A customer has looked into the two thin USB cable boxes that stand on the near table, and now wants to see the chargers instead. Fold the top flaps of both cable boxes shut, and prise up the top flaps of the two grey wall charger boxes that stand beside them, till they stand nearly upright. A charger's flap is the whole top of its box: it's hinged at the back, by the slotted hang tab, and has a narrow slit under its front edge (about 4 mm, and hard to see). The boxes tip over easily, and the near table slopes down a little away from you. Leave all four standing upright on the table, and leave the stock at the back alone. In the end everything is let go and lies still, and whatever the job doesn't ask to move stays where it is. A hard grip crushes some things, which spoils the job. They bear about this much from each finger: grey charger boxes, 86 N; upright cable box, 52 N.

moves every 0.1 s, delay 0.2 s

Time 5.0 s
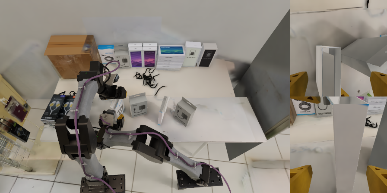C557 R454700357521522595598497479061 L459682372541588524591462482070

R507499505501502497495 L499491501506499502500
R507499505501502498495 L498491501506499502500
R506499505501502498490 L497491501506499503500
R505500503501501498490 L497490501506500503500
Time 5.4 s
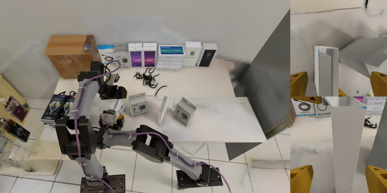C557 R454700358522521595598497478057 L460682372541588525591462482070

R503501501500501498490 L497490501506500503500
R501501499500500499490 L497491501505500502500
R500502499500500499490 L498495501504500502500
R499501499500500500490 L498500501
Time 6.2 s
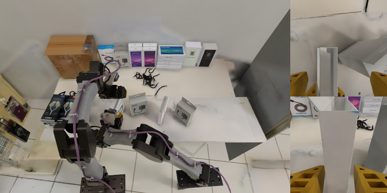C557 R456700359524520595597495476028 L459679372539587530592466481070

R498498500500500501490
R499498500500499501491
R499499499500499500493
R499499499500499501495
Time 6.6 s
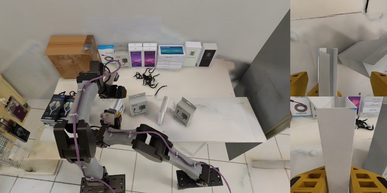C557 R456700359524520595597495476017 L459679372539587530592466480070

R500499499500500500495
R500499499500500500505
L500501500500501498460
L499500500500501497460
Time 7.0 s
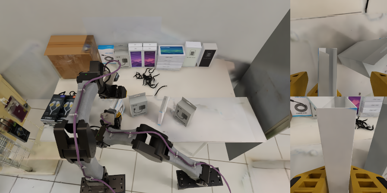C557 R456700359524520595597495476017 L459679372539587530592466480070

L499500500500501497461
L502499499500501496480
L502500499499501496490
L502500499499501497500
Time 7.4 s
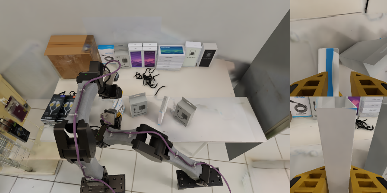C557 R456700359525520595597496476016 L459679372539587530592466480017

L503502499
L503506498
L503511498
L502514498
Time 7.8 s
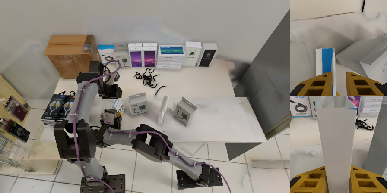C557 R456700359524520595597496476016 L461679372542586529591464478012

L501511500
L500506501
L499506501
L499506500
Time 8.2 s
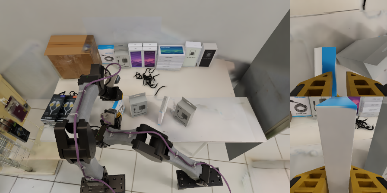C557 R456700359524520595597496476016 L461682371543586529590463478012

L499506500
L498506499
L498505499
L498505499
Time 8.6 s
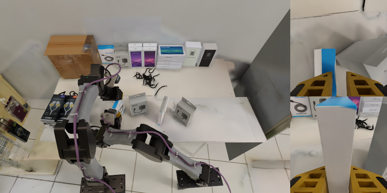C557 R456700359524520595597496476016 L461682372543585530590462478012

L498505499
L498505499
L498505498
L498505498
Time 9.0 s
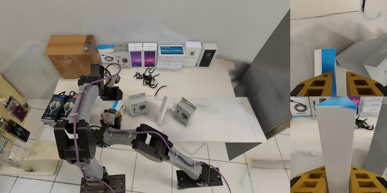C557 R456700359524520595597495476016 L461682372543585530590463478012

L498505498
L498505498
L499505498
R500500500500500500504 L499493495496499501500
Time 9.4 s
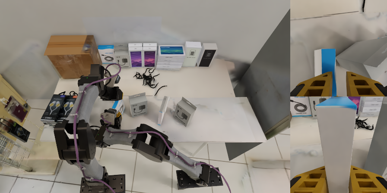C557 R456700359524520595597495476016 L461682372543585531590463478012

L499481491494499501500
L496471495495500501500
L494463500498501501500
R499500501500500502540 L495465503502504502513
R498500501500499502540 L498472499503508503513
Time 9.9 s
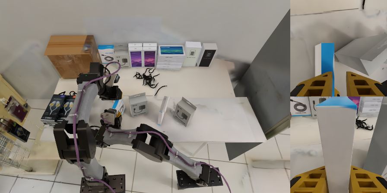C557 R456700359525520595597494476016 L461678371542586528591463480012

R495499499500498503527 L500479496505512505522
R492498498500497504505 L501482495506514506515
R490494489499492504500 L504484494508517507523
R487488480498488505500 L505483493510519507516
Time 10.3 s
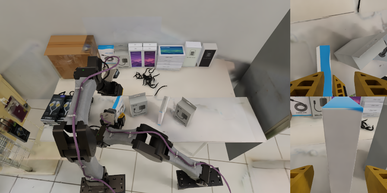C557 R455700359524520595597494477058 L460672371541587528590466473035

R483481467496482506500 L509483493511521508522
R476473460495478510500 L512482491511523508514
R490469470490478513500 L514483492511524508515
R505470482485480514500 L513483492510524508508
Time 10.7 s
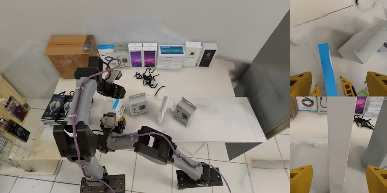C557 R455700353515522596599490487059 L461672370539588526587474458063

R525467493480484516506 L514485497509525508505
R538465499478487517506 L515487501507525509500
R546465499476488519507 L517491506505526508500
R550470497475488517500 L517499507502526509500
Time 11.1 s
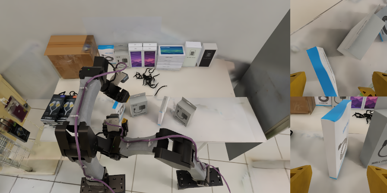C557 R460691345496535594600499504063 L465672368537590523578483439075

R552476494474488516505 L517503504500527509500
R552480492473489516500 L518502501499527509500
R553484490473490517505 L519500500499526508500
R553485487474490518500 L519499498499525508500
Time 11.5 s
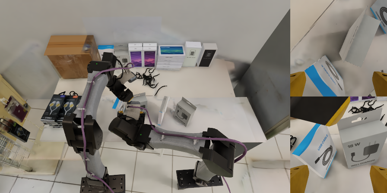C557 R479676348483550585598519508070 L470673372534592517562491422075

R551488486476492518505 L517500497499523507500
R547490485479492518500 L516500496499522507500
R539496490484495515505 L513500490496518505500
R533501495489497512500 L510500485492515505500
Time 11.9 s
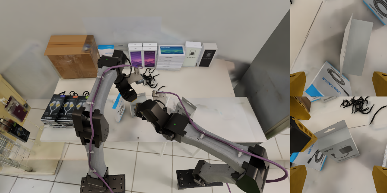C557 R500665349473562574593538502076 L476675373530595509544495410075

R514505494492496508500 L505498484493510503500
R500506493495494506500 L502496488495506502500
R491504492497492505500 L501495490496504501500
R490502494499493505500 L501494492497503500500
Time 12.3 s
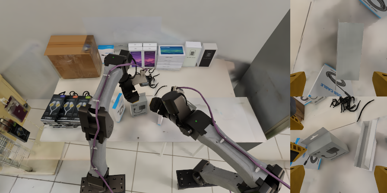C557 R513664350471566569589545493079 L479677372526596502533493406075

R491501494500494505500 L502494494498503500500
R492501495500494505500 L502494495499503500500
R492498497501495505500 L503495496499503500500
R493494500502497505500 L502498496
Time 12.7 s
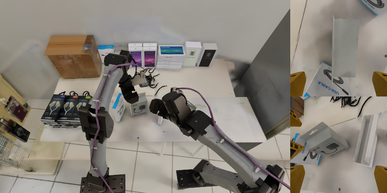C557 R512666348469568566589546495079 L479676371526597500532492406075

R495493503502499504500 L501500496
R497495503502500502500 L499501495
R499497503 L499500495
R500498502 L499500495
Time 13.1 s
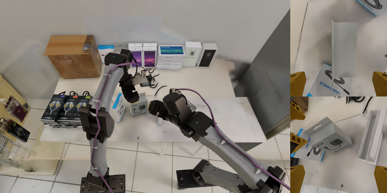C557 R511665347464567565587549498079 L479676371526597501530493405075

R501499502 L499500495
L499500494
L499500494
L499500494
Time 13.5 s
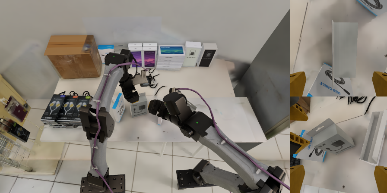C557 R510665348463566565587550499079 L479676371526597501530493405075

L499500494
L502508496499500499500
L506515497500500499500
L508525498
L512523507508500497500
L512517515513500496500
L512511522517499495500
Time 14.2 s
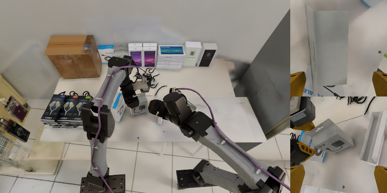C557 R510665348463566565587550499079 L479685365523597487529481406075

L511502525518498494500
L510499523517498495500
L509493523516498495500
L509490522516498495500
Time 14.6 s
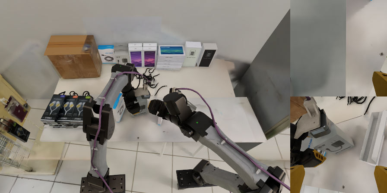C557 R510665348464566566587549498079 L480693362522596484528479406075

L508488522516498495500
L508488522516498495500
L508487522516498495492
L508487522515498495492
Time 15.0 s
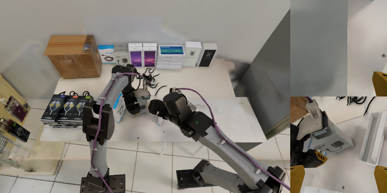C557 R510665348464566566587549498079 L480694362522596485528479406075

L508488522514499495484
L507493520512499496484
L507498518509500497484
L506501514507500497484
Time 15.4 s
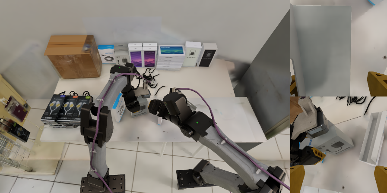C557 R510665348464566566587549498079 L481691364524597492529485405059

L504501511505500498484
L503501507503500499484
L501500503501500499488
L501500502500500499489
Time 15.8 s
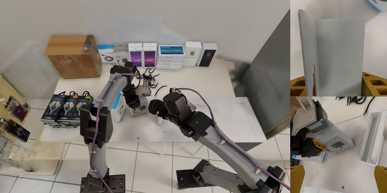C557 R510665348464566566587549498079 L482691367525597498529490405038

L500500501500500500492
L500500500500500500492
hold
hold
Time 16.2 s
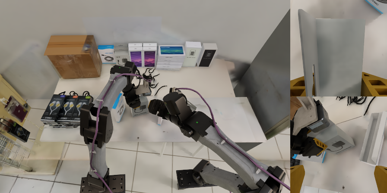C557 R510664348464566566587549498079 L482691368526597498529491405037

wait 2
L499496501499497500490
L499492502499494501490
L499490503500483502490
L499490505501475502490
L499491503501467503490
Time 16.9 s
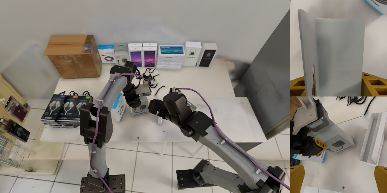C557 R510664348464566566587549498079 L482690368526597499532490406037

L498492502502463505490
L497493501502460506490
L496494501502458506490
L496496502503457506490
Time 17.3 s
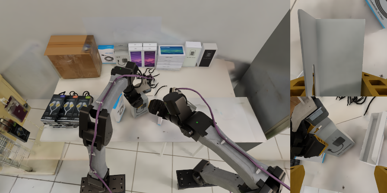C557 R510664348464566566587549498079 L483689367524597503558489419037

L495497503503457506490
L496497504504460506490
L496497505504462506490
L496499505505468506490
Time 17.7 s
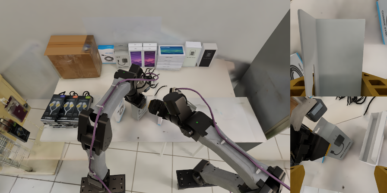C557 R510665348464566566587549498079 L484689365516598509584491447037

L496499505505473506490
L495500505505484505490
L494502505504492504490
L492502505504496504490
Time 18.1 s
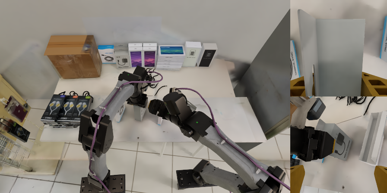C557 R510665348464566566587549498079 L486690364510599512596493472037

L492502504503497504490
L492502504503498505490
L492502505503498505490
L492502505503498505490
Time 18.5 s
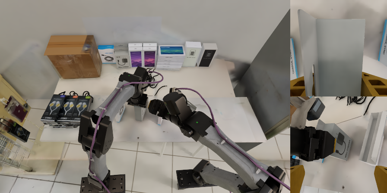C557 R510665348464566566587549498079 L486690364510599513597493475037

L492502505503498505490
L492502505503498505490
L492502504502498504490
L494502504502499503490
L495501503
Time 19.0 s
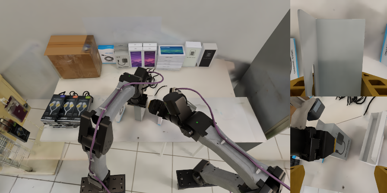C557 R510665348464566566587549498079 L486690364508599515597495476037

L497501502
L498501501
hold
hold
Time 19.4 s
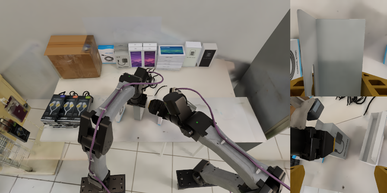C557 R510665348464566566587549498079 L485691365506598516597498476037

hold
R500499500498498502500 L501500503501500499540
R499498501496497504500 L502500505502500499540
R500496504493496507500 L505495506508500496532
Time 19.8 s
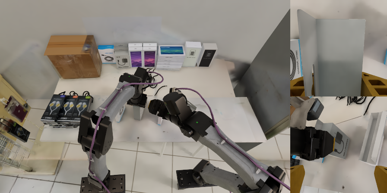C557 R511665348464566566587549498079 L484691365505598517597499476044

R498496506492495509500 L507490505514500494509
R497497508491495510500 L506485499521500491500
R494498509490494511500 L507477499528500489500
R489497510489494512505 L509476497531500488500
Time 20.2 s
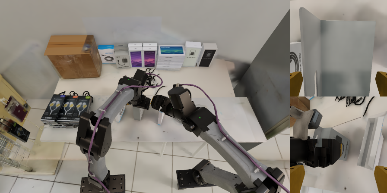C557 R513663352462567563584553494079 L482693365504597523597502478083

R485495512489494513505 L512479499532501487500
R478493511489493514500 L512483502532501487500
R473493512489493515500 L512484505532501488500
R469494511489493515500 L514482509533501487500
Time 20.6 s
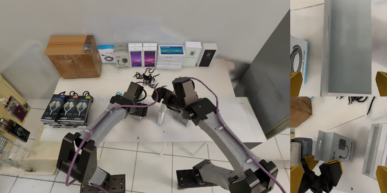C557 R513662358455569557579560490084 L480691359509588547598502479083

R466495512488493515500 L515479511534502487500
R466499512488494515500 L515478512535502486500
R466502513488494515500 L516475513536502486500
R467508512488494514505 L516475513535502487500
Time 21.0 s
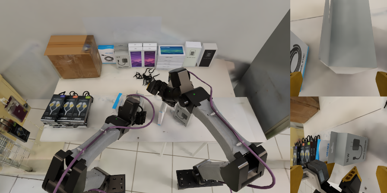C557 R505661364445569548573567488084 L479694356513572568598501480083

R467509514489494514505 L515474513535503488500
R469510515490494514500 L515475512531504489500
R471510514491494513500 L516477510527504491500
R477509512492495511500 L515484509519505494500
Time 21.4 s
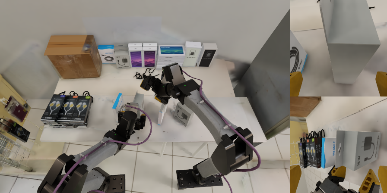C557 R497666369438569537568571482088 L479697356516552584598500481083

R481508510494496509500 L512494506512505497500
R486502506496497508500 L510494505508505498500
R489498503498498507500 L511492505506505498500
R491494501499499506500 L511490505505504498500
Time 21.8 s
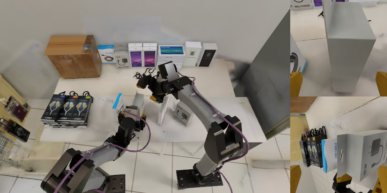C557 R492671372434569529565572478088 L480697356518539590598499481083

R492494501500499506500 L510492504504504499500
R492495501500499506500 L510494503503505499500
R492495500500498505500 L511495503503505499500
R494497499499499504500 L510496502502505499500
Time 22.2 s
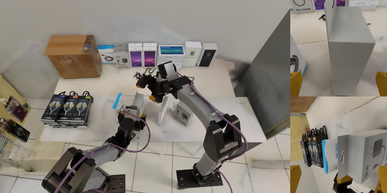C557 R491671373432568529564573477088 L480696357518536591598499481083

R496500499499499503500 L509497502501504499500
R497501499 L508496501501504499500
R499502499 L506497501
R500504499 L504497501
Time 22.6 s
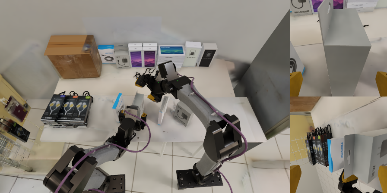C557 R489669373429565528561576478088 L481696357520535592598499479083

R501505499 L502497501
R501505499 L501498501
R501505499 L501498501
R501505499 L500498501
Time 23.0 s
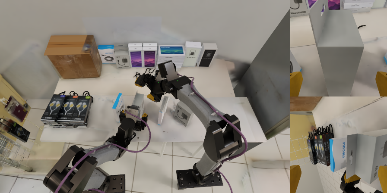C557 R489669373429564528560577478088 L482695357522535591597499477083

R501504499 L500498502
R501504499 L500498502
R501502499
hold
hold
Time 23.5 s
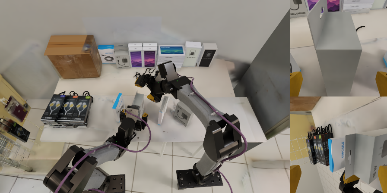C557 R489670373429565528561576478088 L482695358522534591597499477083

hold
R498504502502500500500 L500500501
R495508504504500500500 L501499503
R492516503504500500500 L502499507
R490519504503500500500 L502501509
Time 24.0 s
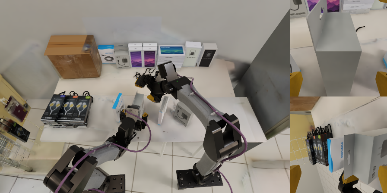C557 R489671373429565528561576477088 L483694358522534591597499477083

R490519503 L501504509
R490517502 L500504509
R491510502502501500500 L501502507
R492504503 L500499507
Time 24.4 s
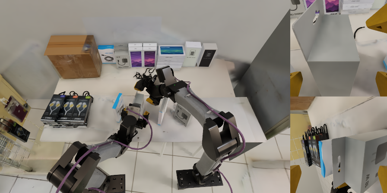C557 R488678373429565527561576478088 L484695360522535591597499476083

R493500504 L498498505
R494499502501501499500 L497497504
R496500502 L496497503
R496500502 L496498503
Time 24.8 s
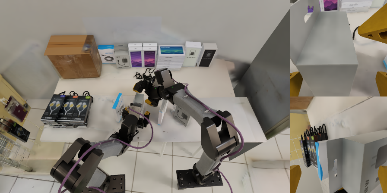C557 R486680373428564527561577479088 L485696361523536591597499476083

R496498502 L495498503501499500492
R496497502 L495498503501499500492
R497496502 L496499502501499500484
R498495503 L499499501501499500484
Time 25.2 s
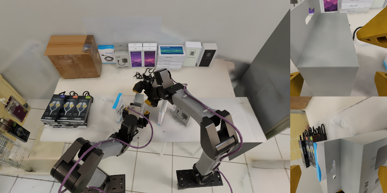C557 R486681373429565527561576478088 L485696361523535591597499476078

R499495503 L500500500500500500484
R499495503 L499501499500500500484
R499495502 L499501499499500500484
R499496502 L499501499499500500484
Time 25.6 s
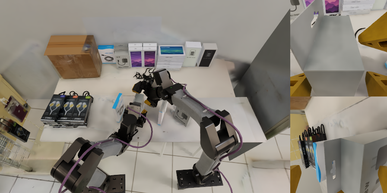C557 R485681373430565527562576478088 L484695362523534591597499476055

R499498500 L499501499499500500484
L500501499499500500487
L500501499499500500490
L500501499499500500492
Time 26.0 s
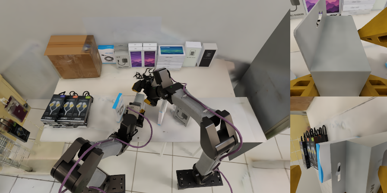C557 R485680373429565528561576478088 L484695362522534591597499477037

L500501499499500500492
hold
R500500500500500500460
R500501500500500500460
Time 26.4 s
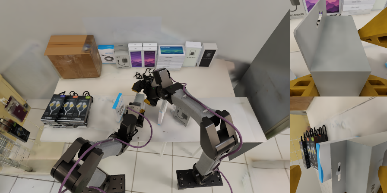C557 R485680373429565528561576478088 L484695362522534591597499477036

R500499500500499501464 L501501499
R499498500501499501484 L503501498
R498498500501499501492 L502501498
R498498500 L502501499
